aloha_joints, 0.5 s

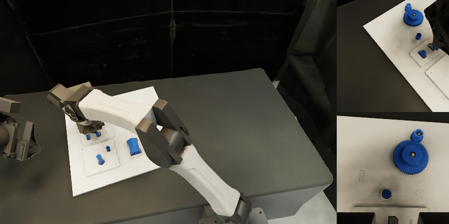R joints 50 140 128 -54 23 34, 375 136 52, 54 4 -84, 19 -98 7, 9. L joints 25 73 61 -49 32 45, 284 311 146, 59 -31 -74, -47 -88 -1, 74. Camera -123 -30 716, 63 -12 -77, -18 -98 0
[0.436, 1.282, 1.069, -0.854, 0.559, 0.785, 1.00, 0.880, 2.437, 2.230, -0.947, 0.398, 0.586, 0.13]

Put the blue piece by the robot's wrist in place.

[0.436, 1.282, 1.069, -0.854, 0.559, 0.785, 1.00, 0.878, 2.444, 2.234, -0.935, 0.401, 0.589, 0.00]
